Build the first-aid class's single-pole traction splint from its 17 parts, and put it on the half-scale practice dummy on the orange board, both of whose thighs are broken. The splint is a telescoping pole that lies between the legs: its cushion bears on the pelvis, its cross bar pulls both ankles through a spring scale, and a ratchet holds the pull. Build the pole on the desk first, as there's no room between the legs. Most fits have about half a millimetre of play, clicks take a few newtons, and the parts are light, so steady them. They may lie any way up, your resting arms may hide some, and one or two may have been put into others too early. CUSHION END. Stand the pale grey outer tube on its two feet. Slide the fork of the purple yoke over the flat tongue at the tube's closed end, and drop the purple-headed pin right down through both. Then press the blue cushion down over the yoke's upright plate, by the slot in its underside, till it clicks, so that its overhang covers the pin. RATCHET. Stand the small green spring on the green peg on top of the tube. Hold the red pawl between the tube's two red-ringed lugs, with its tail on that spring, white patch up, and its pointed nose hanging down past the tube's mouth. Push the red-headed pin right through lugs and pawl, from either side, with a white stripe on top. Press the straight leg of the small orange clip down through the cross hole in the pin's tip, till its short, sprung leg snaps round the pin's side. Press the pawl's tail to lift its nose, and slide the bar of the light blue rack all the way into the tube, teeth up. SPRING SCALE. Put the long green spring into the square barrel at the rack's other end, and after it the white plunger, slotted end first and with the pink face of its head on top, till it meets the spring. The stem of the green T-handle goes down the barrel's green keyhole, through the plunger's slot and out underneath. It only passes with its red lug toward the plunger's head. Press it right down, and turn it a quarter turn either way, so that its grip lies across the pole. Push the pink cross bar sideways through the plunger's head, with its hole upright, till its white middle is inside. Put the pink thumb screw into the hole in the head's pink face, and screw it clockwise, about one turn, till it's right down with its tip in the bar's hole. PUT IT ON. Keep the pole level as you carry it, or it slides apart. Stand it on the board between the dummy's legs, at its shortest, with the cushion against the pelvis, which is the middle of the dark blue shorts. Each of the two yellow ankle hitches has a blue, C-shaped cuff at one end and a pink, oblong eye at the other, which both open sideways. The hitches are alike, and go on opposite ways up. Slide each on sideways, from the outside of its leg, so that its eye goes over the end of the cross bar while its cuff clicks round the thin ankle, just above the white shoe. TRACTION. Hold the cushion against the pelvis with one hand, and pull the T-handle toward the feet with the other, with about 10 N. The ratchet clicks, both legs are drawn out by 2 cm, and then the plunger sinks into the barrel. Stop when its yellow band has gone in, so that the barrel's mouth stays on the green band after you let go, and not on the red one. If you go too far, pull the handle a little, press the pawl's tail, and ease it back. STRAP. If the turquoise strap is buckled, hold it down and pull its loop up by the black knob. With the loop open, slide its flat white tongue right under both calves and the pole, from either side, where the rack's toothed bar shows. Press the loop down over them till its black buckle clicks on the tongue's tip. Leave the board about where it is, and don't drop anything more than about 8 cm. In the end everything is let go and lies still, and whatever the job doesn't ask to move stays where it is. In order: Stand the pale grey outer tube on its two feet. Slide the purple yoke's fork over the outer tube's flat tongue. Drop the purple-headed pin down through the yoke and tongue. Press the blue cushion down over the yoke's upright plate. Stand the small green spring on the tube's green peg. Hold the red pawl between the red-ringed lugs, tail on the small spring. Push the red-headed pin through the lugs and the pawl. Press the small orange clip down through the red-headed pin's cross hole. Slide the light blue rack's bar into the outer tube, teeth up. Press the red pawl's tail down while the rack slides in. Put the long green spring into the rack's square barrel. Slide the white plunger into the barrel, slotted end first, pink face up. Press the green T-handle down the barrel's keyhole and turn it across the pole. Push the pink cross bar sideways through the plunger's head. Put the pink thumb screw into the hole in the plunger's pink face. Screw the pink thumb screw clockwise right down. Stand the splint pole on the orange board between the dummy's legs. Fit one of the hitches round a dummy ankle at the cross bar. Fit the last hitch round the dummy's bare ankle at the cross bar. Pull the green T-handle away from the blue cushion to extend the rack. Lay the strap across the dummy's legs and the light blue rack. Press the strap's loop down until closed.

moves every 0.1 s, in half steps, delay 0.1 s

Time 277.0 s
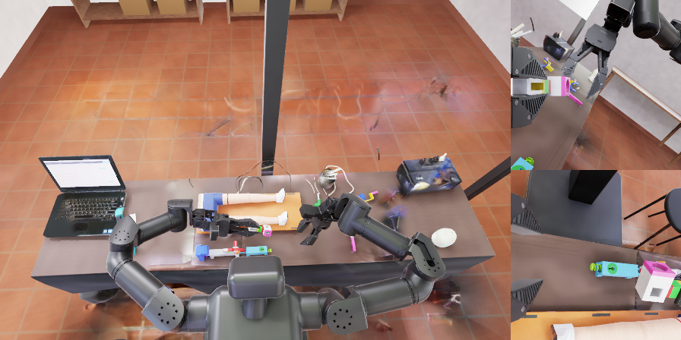C558 R548801346459589478483517597056e629726295 L503787353599516502490573432018e385740313

L484516527451476477490e513518513
L478520535461476482490e512516509
L478520531473480486490e510512507
L485516519484488493490e506508504
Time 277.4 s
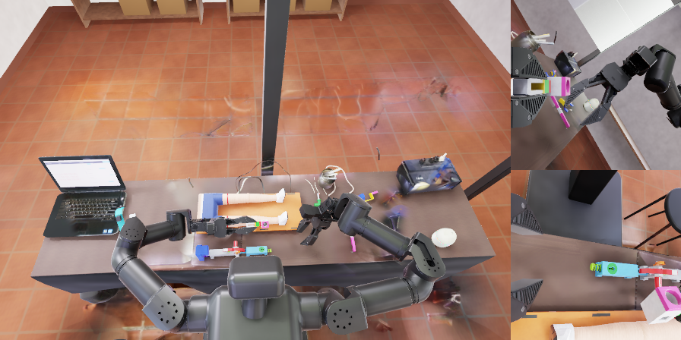C558 R548801346459589478483517597056e629726295 L499789359599504516512550414018e387743315

L494508508494496498490e504504502
hold
hold
hold
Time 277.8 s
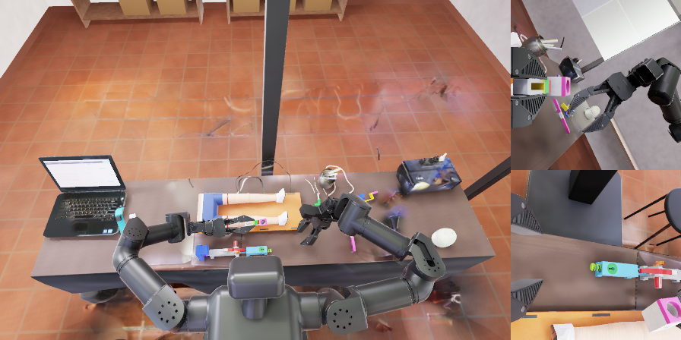C558 R548801346459589478483517597056e629726293 L499790360598503518514548413018e387743316

hold
R482484505509498511500e505508484
R443442519532496534500e517522449
R424400528547498549500e522530421
R447408519538500538500e516522431
R479454509517500517500e506508468
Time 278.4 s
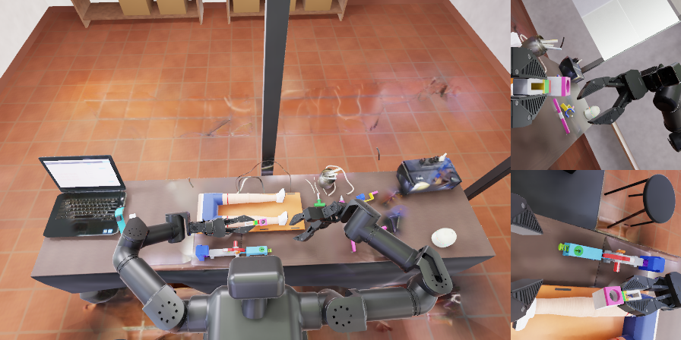C558 R536786350438578498480486597056e632730285 L499790360598503518514548413018e388743316

R496488502
hold
hold
hold
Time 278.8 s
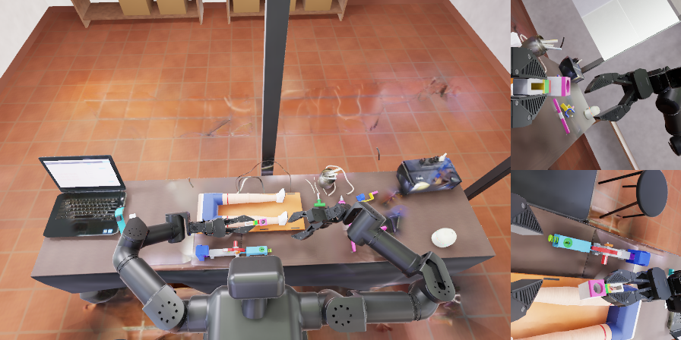C558 R536785350437577500480484597056e632730283 L499790360598503518514548413018e388743316

R494502506504502500500e500500502
R477508517512500505500e500498508
R457514526519498511500e497498518
R436516529523496517500e495498526
R425512524523496521500e494500532
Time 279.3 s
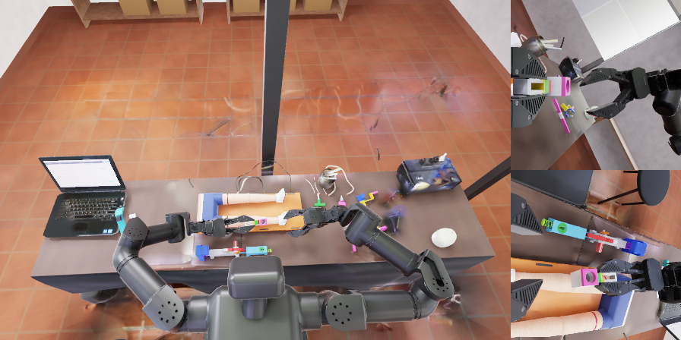C558 R527785356430571510482469593056e632730285 L499790360598503518514548413018e388743316

R419506514521496525500e492504532
R426500504519496525500e492508528
R440500495513498523500e493510522
R462500494507498514500e495508514
